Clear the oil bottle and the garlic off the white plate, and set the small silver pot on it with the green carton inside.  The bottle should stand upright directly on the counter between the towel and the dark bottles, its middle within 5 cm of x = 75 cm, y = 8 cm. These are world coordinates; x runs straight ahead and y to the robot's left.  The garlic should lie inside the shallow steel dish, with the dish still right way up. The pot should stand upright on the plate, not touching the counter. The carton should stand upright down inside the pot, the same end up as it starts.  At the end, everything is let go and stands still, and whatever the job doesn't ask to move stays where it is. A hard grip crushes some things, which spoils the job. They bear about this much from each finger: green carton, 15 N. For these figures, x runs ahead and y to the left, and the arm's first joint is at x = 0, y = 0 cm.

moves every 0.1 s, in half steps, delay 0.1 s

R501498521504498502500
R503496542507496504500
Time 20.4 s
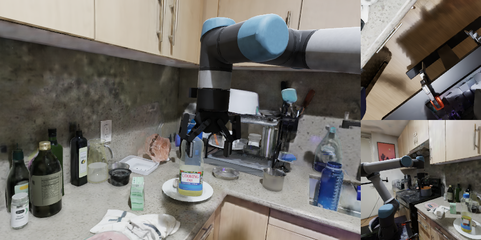C510 R519547380499600497598501519085

R504492579515492506500
R506490611522488509500
R508486646533480515500
R510484672543476518500
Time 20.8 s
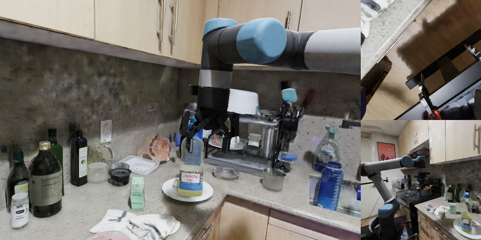C510 R519546388497600503598502522085

R513484689552470522495
R514484699558466523495
R514482703563464526494
R513482705565462527490
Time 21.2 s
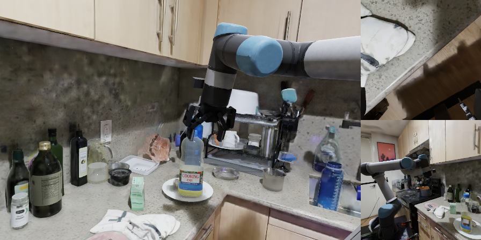C510 R520544410486597522594506534083

R513482705563462526500
R514482703563464526500
R514484694556468522500
R514486683551472519500
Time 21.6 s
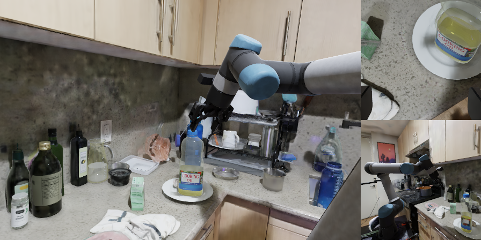C510 R521541435470585544587505550075

R514488660539478516500
R512492642530482511500
R511494614519488507500
R509496592511494506500
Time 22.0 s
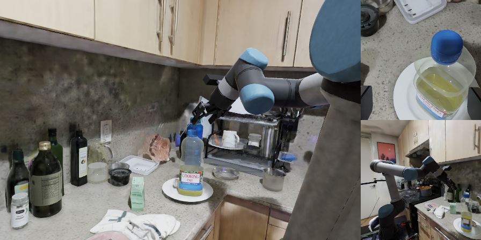C510 R522539455460573555581501559075

R505498564505496503500
R504500540
R502502522
R503502513
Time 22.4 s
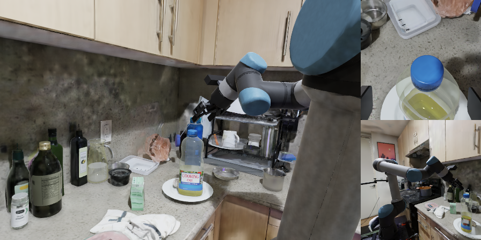C510 R523538464457571556580500561075

R502502505
R503502504
hold
hold
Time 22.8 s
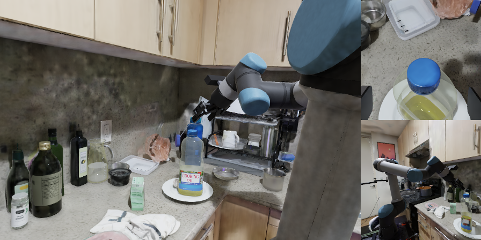C510 R523538465457571556579500561075

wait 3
R494516508
R486532518
R475558535500500500495
R465578550500500500495
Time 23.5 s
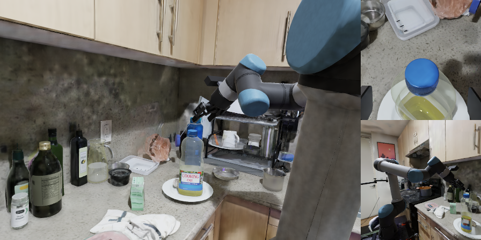C510 R523540466457571556579500561075

R461584554500500500492
R458584555500500500492
R463572546498500499495
R467558537
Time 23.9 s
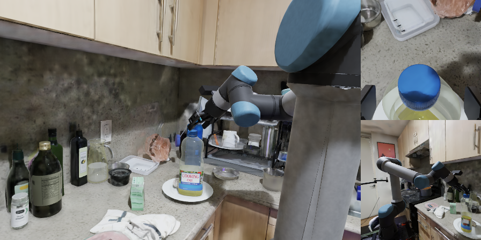C510 R519549472457571556579500561069

R475538526
R483524516
R489512508
R494506503
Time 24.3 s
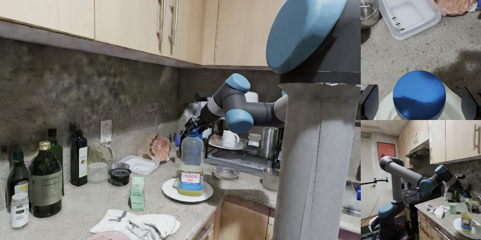C510 R516554476457571556580500561066

R495502502
hold
hold
hold
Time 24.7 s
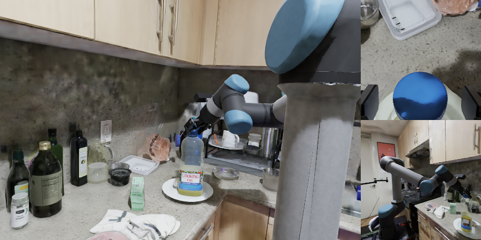C510 R515555476457571556579500561066

hold
hold
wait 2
R503500499500500500460
R503500499500500500460
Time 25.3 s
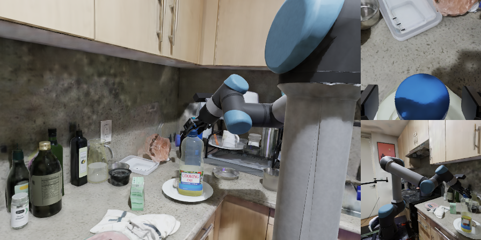C510 R515555476457571556579500561066

R503500499500500500460
hold
R503500499500500500460
R503500499500500500461
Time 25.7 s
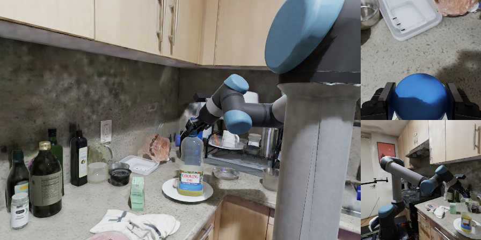C510 R515555476457571556579500561039

R501484498500500500461
R501468498500500500461
R496434498
R494402499
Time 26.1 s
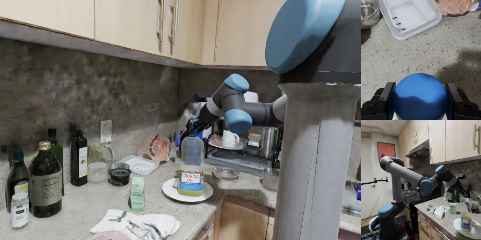C510 R515554476457571555579500561039

R480366492
R464342483
R427340467
R399346452
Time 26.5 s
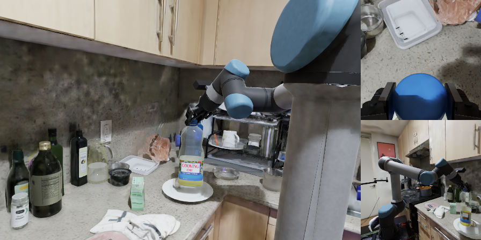C510 R514541475457572555579500561039

R367376436
R345406425
R331436417
R322458413
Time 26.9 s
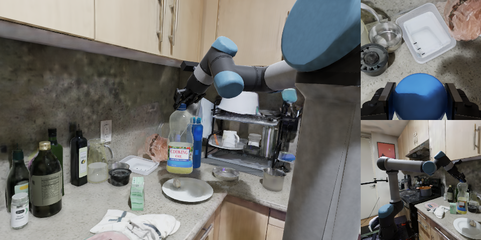C510 R499526469458572555579500561039

R317474410
R314484411
R312488410
R312490410
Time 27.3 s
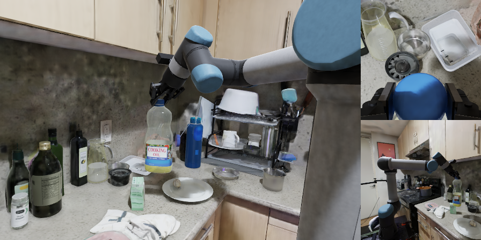C510 R478523458458572555579500561039

R312492410
R312492410
R312500410
R312508410
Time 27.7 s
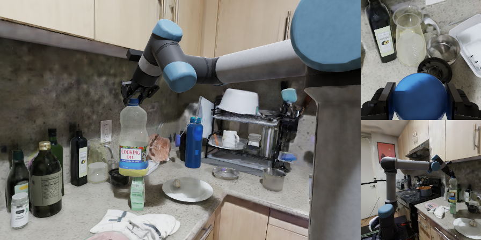C510 R456523448458572555579500561039

R320530413
R328552418
R354578429
R376598440
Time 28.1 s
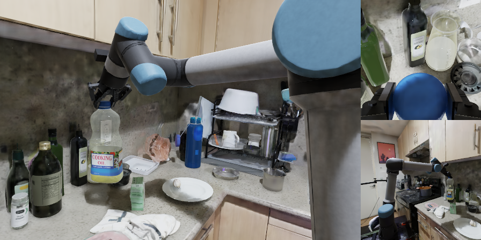C510 R435527437458572555579500561039

R406608456
R430614466
R451610477
R468604483
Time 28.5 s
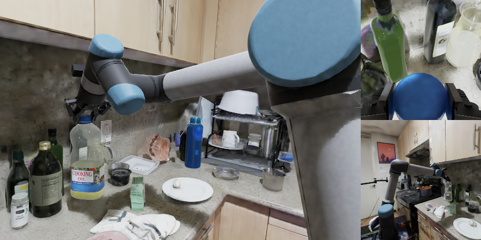C510 R423539432458572556579500561039

R479590489
R486578493
R491562495
R493548496
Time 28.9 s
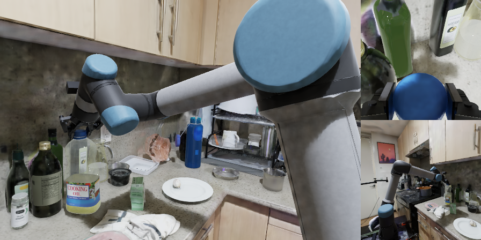C510 R420551430458571556579500561039

R495530497
R496518498
R496508498
R496504498
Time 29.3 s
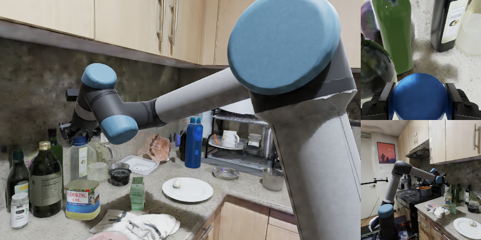C510 R420555430458571556579500561039

R496502498
R496502498
R496502498
R496502498
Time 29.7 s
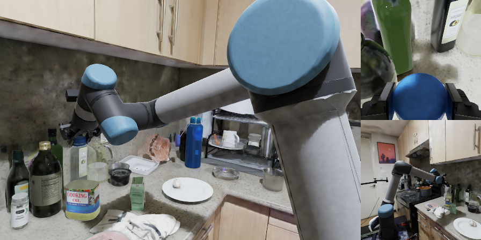C510 R420556430457571556579500561039

hold
R499504497
R498506499
R500500500
hold
R502498501
R502496501
R503494499
R504494500
R504492500
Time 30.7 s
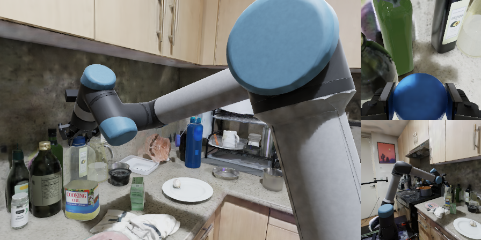C510 R419556430457571556579500561039

R504490500
R504490502
R504490502500500500528
R504490502502500501528
R504490502502500501528
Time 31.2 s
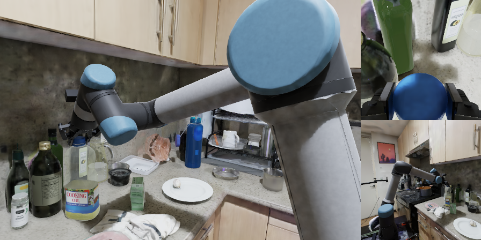C510 R419556430458571556579500561039

R504490502502500501528
R504490502502500501523
R504492502500500500508
R504496502
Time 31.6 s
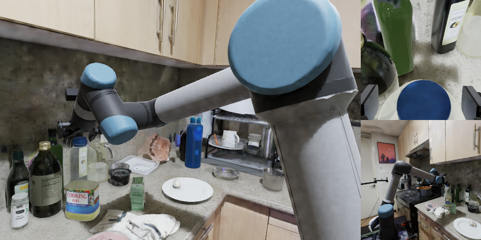C510 R419555430457571556579500561066

hold
hold
hold
hold
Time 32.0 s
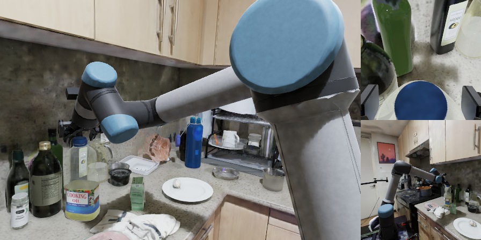C510 R420554430457571556579500561066

R508488488
R516472477
R539448459
R559430447
R595444464494498495500
R626464487489496490500
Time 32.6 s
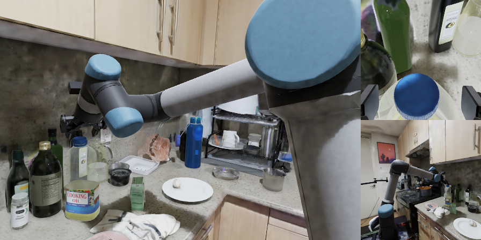C510 R424549427457571556579500561066

R641508528481494484500
R643546563477494479500
R639574588473492477500
R634592603471492474500
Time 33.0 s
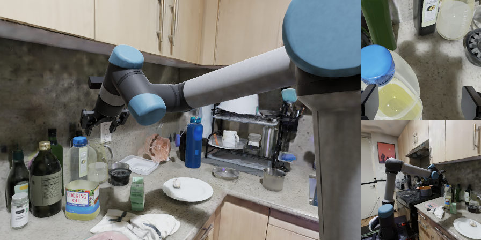C510 R440547429461577551578499562066

R630600610467490472500
R630606614466490469500
R629608616465490468500
R629610616463490467500
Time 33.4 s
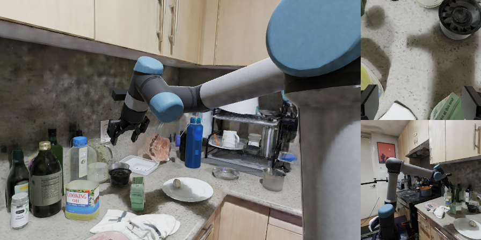C510 R456559442469587539576498565066

R628610618463490467500
R628610618463490467500
R627610620465490468500
R627610620464490470500
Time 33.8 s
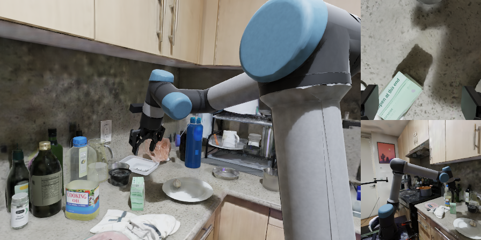C510 R471571456480595524573498569066

R625608619466490471500
R625608619469490473500
R619604613472492476500
R616600607477492479500
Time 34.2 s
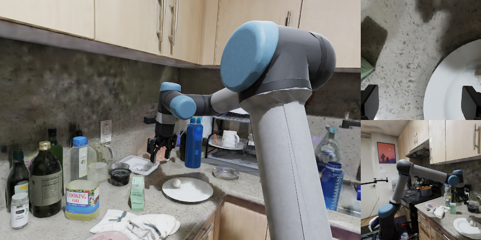C510 R486584470491599510569499572066

R602588595481494484500
R589580584486496488500
R572566569490498493500
R558554557496498495500
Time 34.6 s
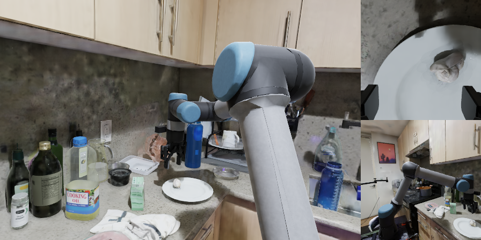C510 R499594482498600502567500574066

R539540538
R523528525
R512518515
R506512510
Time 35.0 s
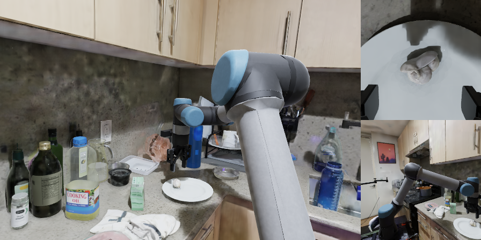C510 R505598487500600500567500574066

R502508505
R501508503
R501506503
R499504502
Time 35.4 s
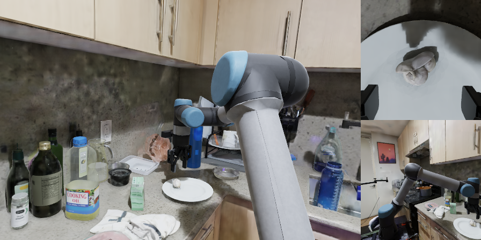C510 R505599488500600500567500574066

hold
hold
hold
hold
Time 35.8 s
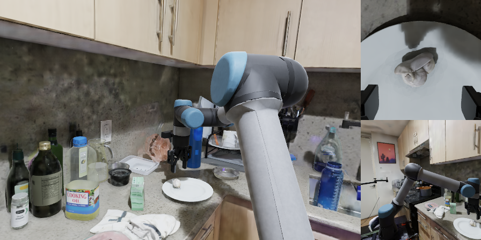C510 R505600488500600500567500574066

hold
R496510498500518500500
R494522499500536500500
R494530499500556500500
R493538496500568500500
R493540496500576500500
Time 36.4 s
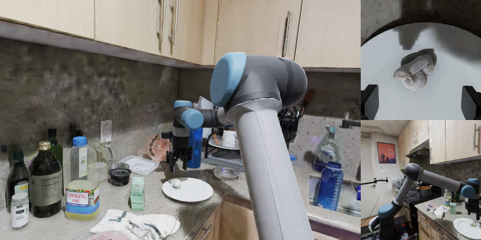C510 R505601488500600501576500565066

R494540495497578501500
R496540495497580501500
R496540495497580501500
R496546495500578500500
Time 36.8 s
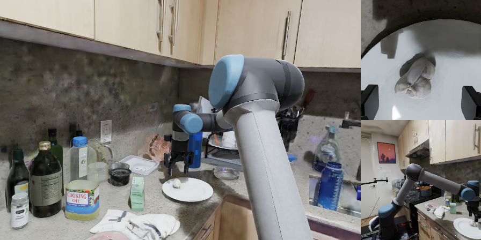C510 R504606489500600501593500538066

R496550495500578500500
R496550495500558500500
R497548494498540499500
R497536494498522499500
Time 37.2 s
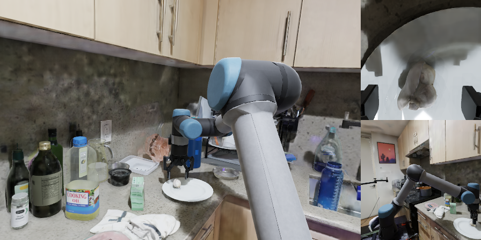C510 R504611489500600501600500508066

R498526495498510499500
R498516495
R498510495
R498508495
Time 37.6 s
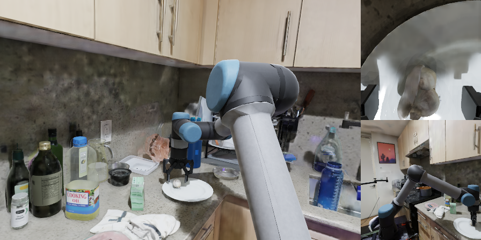C510 R504614489500600501600500501066

R498506495
R498504495
R499504497
hold
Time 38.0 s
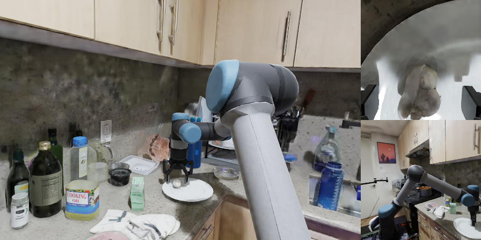C510 R504615488500600500600500501066

hold
hold
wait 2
R500498500500500500460
R500498500500500500460
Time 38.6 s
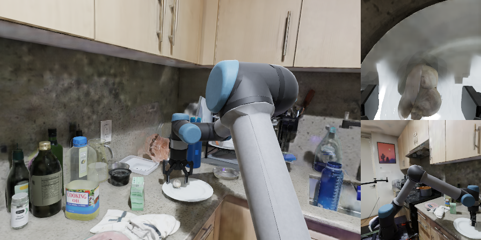C510 R504615488500600500600500501066

R500498500500500500460
hold
R500498500500500500460
R500498500500500500461
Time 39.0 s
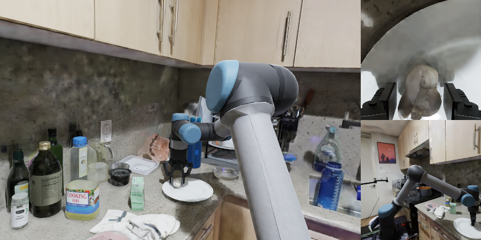C510 R504615488500600500600500501032

R500498500500500500474
R500498500500500500474
R501476503502500501479
R503456504502500501479
